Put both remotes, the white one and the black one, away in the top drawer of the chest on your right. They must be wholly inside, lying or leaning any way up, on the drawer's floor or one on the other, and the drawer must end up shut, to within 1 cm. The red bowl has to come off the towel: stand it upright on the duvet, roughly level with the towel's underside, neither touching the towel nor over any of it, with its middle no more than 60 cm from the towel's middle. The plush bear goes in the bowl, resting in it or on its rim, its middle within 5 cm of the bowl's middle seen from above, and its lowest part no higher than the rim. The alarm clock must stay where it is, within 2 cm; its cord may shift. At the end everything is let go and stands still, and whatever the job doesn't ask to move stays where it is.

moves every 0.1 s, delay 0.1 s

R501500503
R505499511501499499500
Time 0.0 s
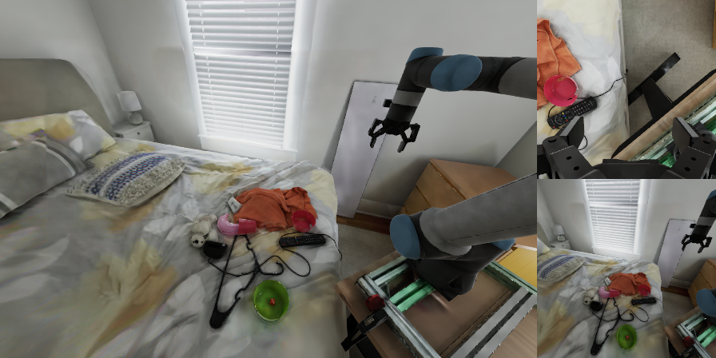C534 R613573408498600498595501468085

R510499523503498498500
R517498536504497496500
R523499548505496494500
R531499559506495493500
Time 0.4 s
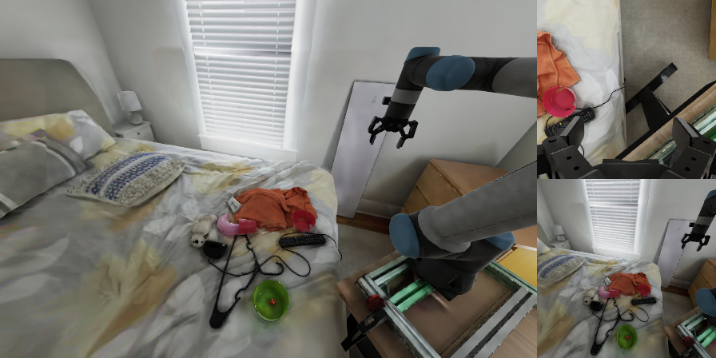C534 R617572418501600502595499470085

R538500569507495492500
R546501577508494490500
R554504584508494488500
R562507588508494486500
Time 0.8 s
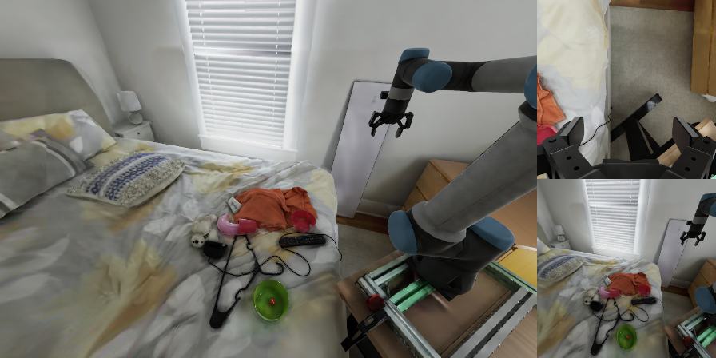C534 R634572448514598513597489477085

R571511591507494485500
R580515591506494483500
R588520589505494482500
R595525585505496481500
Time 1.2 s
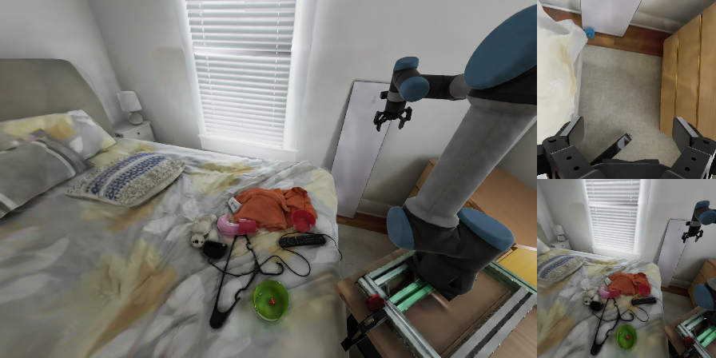C534 R661577482532592524594472483085

R601531578504497480500
R607537570502498479500
R610543559500499478500
R612549547499500478500
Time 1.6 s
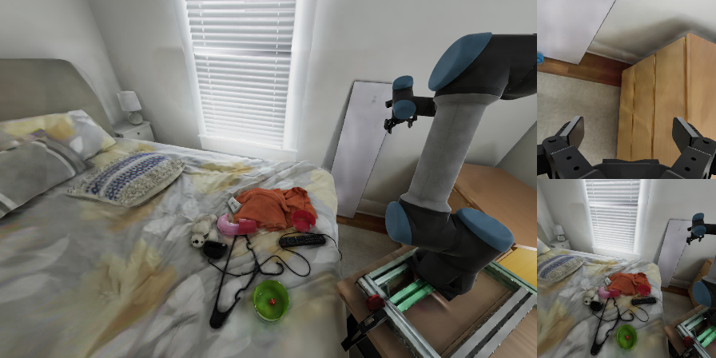C534 R699589509554579529584449484085

R611554534497502478500
R609559520496503478500
R605564506494505479500
R599568491493506480500
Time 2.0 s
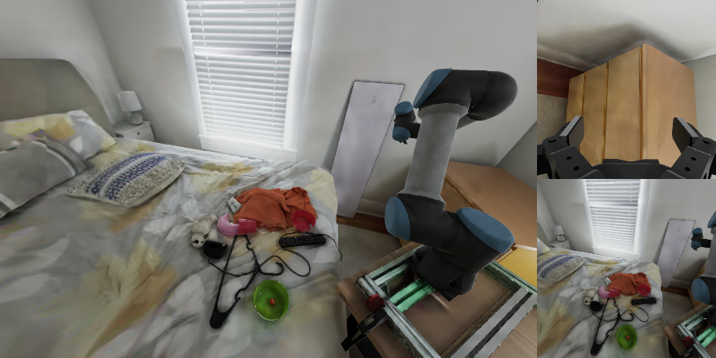C534 R739609519575561525566427483085

R592570479492507481500
R582572467492508482500
R573574457492509484500
R563573449491511485500
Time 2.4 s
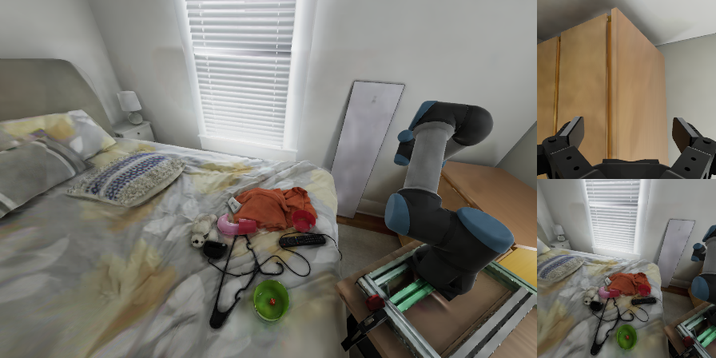C534 R770634510589544512545412485085

R552572442491511487500
R542568438491511488500
R532565437492510490500
R524561438492510492500
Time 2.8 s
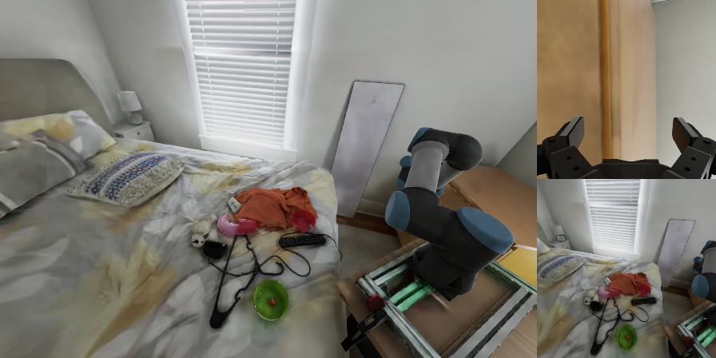C534 R786655491595530497530405488085

R516556441492510493500
R511549445493509495500
R506541452494508496500
R503534460496506497500
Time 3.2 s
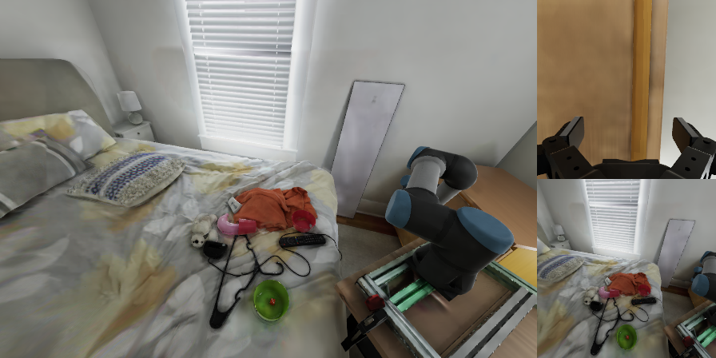C534 R792674471596521484520402494085

R501525471497505497500
R500517481498503499500
R499508491
R499504496
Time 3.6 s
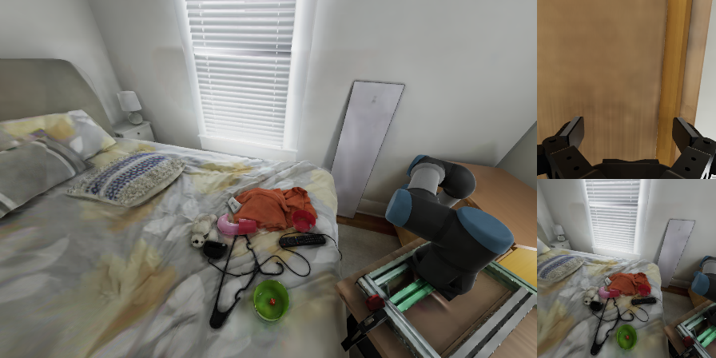C534 R793682461596517478517402496085

hold
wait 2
R506502498
R511504497
R510503497
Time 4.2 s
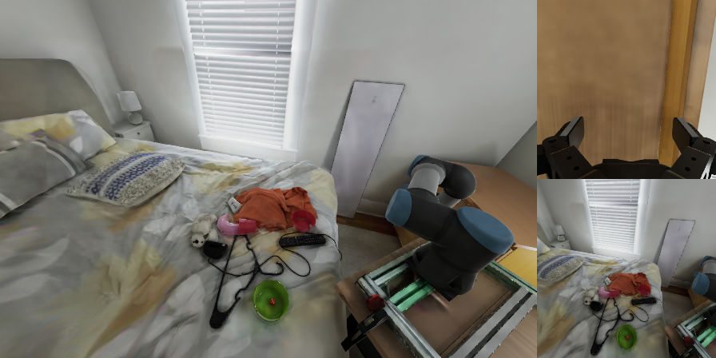C534 R794682461596518478517402496085

R508503498
R507502498
R509502498
R508503497
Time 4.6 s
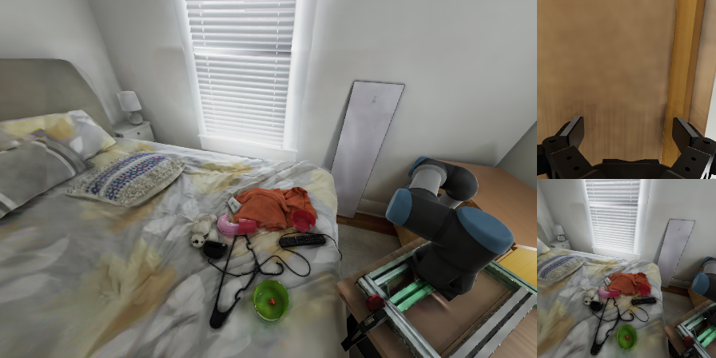C534 R797683460596518478517402496085

R508503498
R508503498
R507502498
R506503498
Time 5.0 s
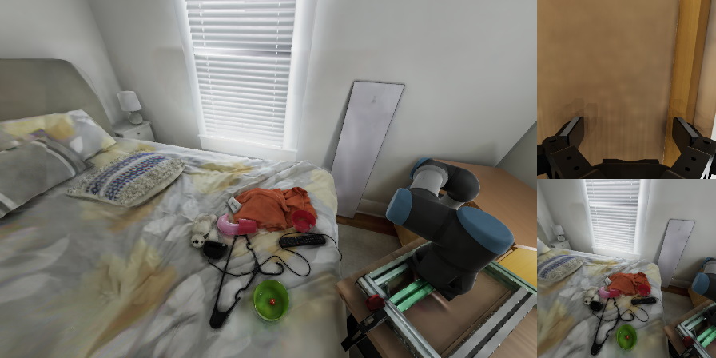C534 R800683459596518478517402496085

R505503498
R504502499
R500500500
R500500500
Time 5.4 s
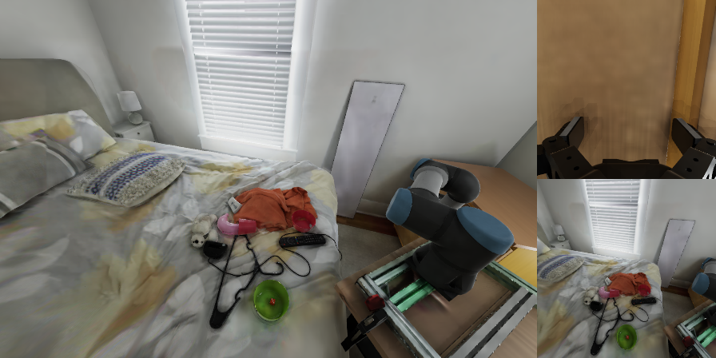C534 R801683459596518478517402496085

R493500501
R495499502
R496499502
R500498501
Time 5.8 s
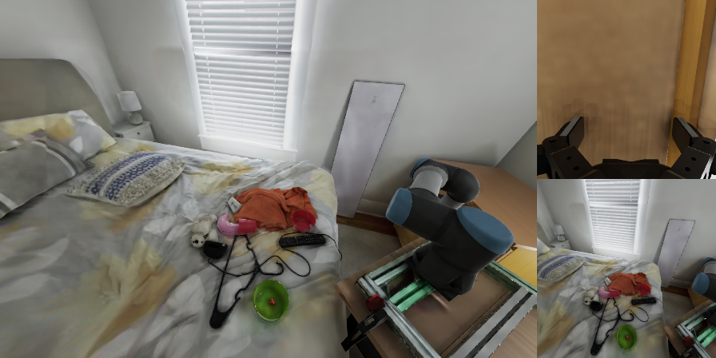C534 R800684459596518477517402496085

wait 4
R500500501
R501500501
R502500500
R502501499
R502502499
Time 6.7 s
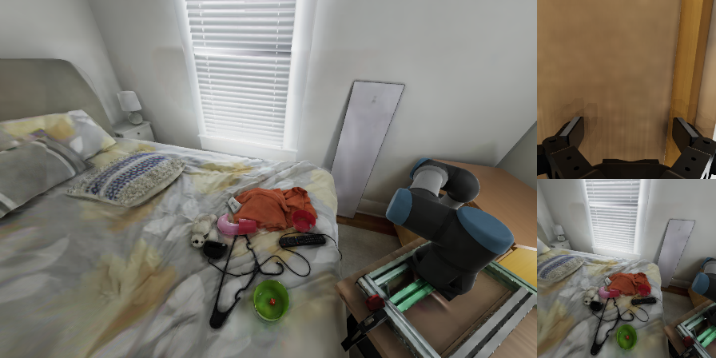C534 R800683459596518478517402496085

R502502499
R502502499
R502503498
R502503498
R501502499
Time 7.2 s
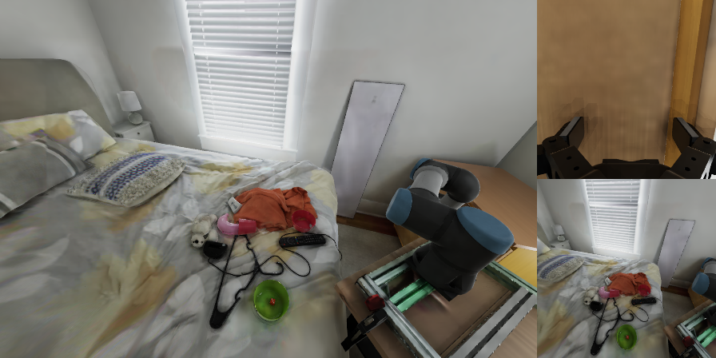C534 R801683459596518478517402496085

R501502499
R500502499
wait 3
R500501499
R501501499500499499500
R502501499
R502501499
hold
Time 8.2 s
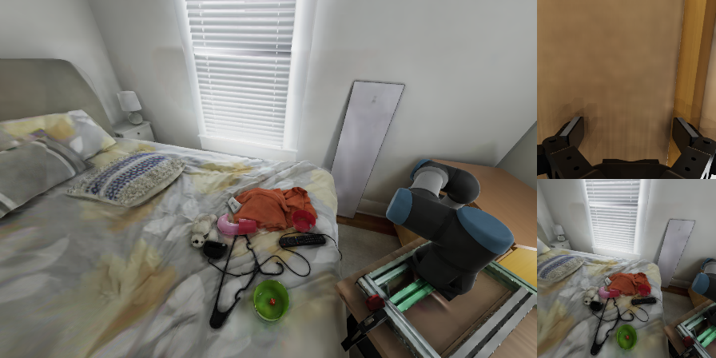C534 R801684459596517478516401496085

R501501499
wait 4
R500501500
hold
R500502500
R500503500
R499504500
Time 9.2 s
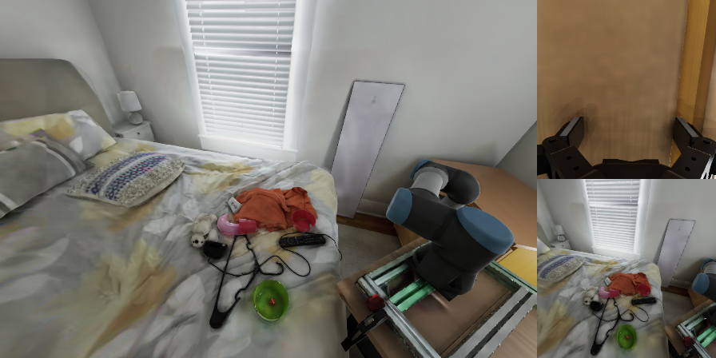C534 R801684459596517478516401496085

R499505500
R497506501
R495507501
R489506502499500502500
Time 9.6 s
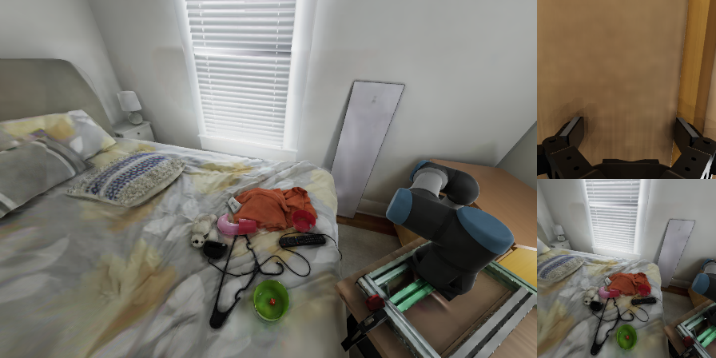C534 R801684459596516478515401495085

R484506504500500503500
R480506504500500504500
R480507504500500504500
R480506504499499504500
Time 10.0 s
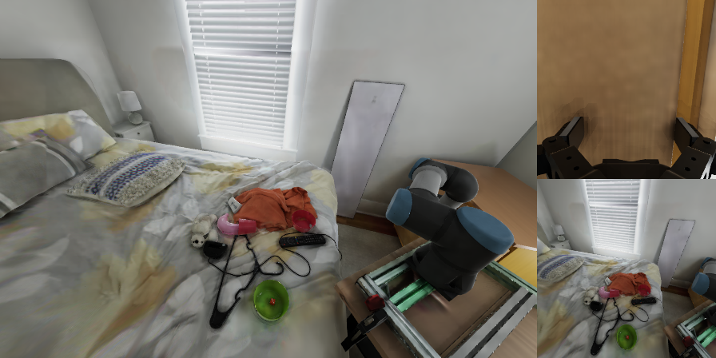C534 R796684460596519478518402494085

R481506504499499504500
R480506504499499504500
R481507504500500504500
R481507504500500504500
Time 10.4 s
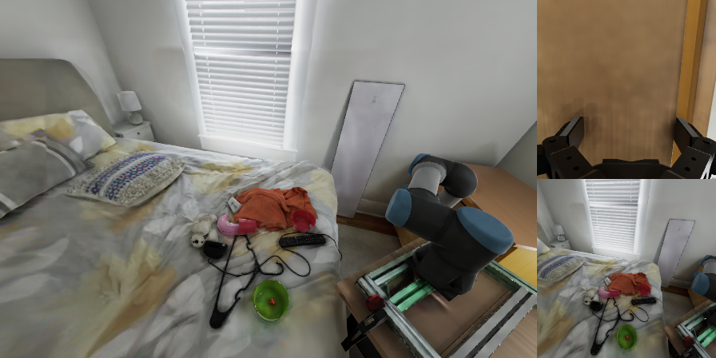C534 R791684461595522479521403494085

R481507504499500505500
R480507504499499505500
R479507504499499505500
R479507504500499505500
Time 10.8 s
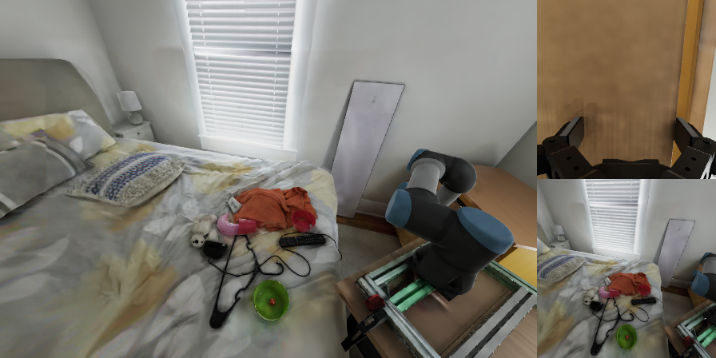C534 R786684462594526479525403493085

R479507504499500505500
R480507504499500505500
R480507504499500505500
R480507504500499505500
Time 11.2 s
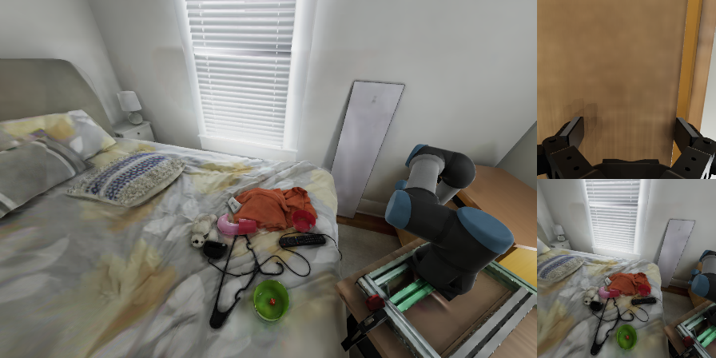C534 R779684464593530478529405492085

R479507504500499505500
R479507504499499505500
R479507504499499505500
R480507504499499505500
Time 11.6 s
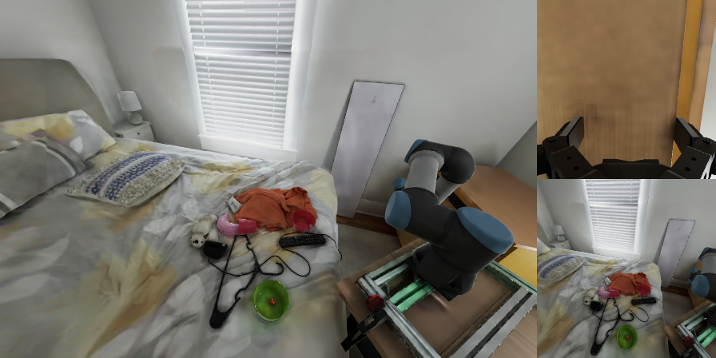C534 R773684465591534479533406491085

R480507504500499505500
R479507504500499505500
R479507504500499505500
R479507504499499504500
